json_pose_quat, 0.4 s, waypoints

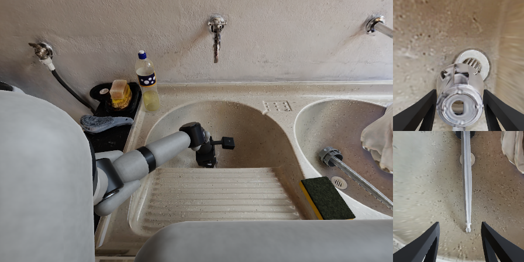R 289 -492 68, 41 5 -91, 12 -99 0, 44. L 506 15 -159, 1 -28 -96, -100 -3 0, 49. Base. Camera 63 62 479, 69 1 -72, 0 -100 -1
{"right": {"position": [0.289, -0.492, 0.068], "rotation": [0.012, -0.976, -0.060, -0.209], "gripper": 0.044}, "left": {"position": [0.506, 0.015, -0.159], "rotation": [0.098, 0.709, -0.691, 0.100], "gripper": 0.049}, "base": [0.000, 0.000, 0.000]}

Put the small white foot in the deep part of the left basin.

{"right": {"gripper": 0.045}, "left": {"position": [0.507, 0.012, -0.168], "rotation": [0.098, 0.709, -0.691, 0.101], "gripper": 0.008}}
